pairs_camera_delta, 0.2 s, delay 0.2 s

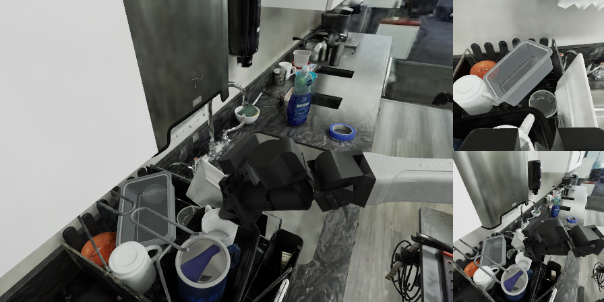R -4 134 533, -75 17 64, 51 -47 72, 6. Camera 784, -2 -79 -61

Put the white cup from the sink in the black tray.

position x=+5 y=+4 z=+5 rotation rx=-0.1 ry=+1.1 rz=-1.4 grip=-5
